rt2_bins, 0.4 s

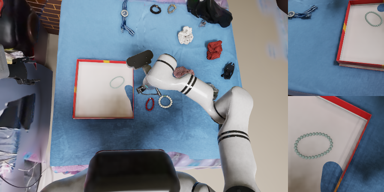R 348 -99 69, 7 4 -100, 45 -89 0, 0. L 389 327 172, 31 -41 -86, -95 -19 -25, 63. Camera 149 5 861, 21 -12 -97, -2 -99 12

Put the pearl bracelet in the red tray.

0 114 92 127 126 134 119 255 128 128 128 128 128 128 0
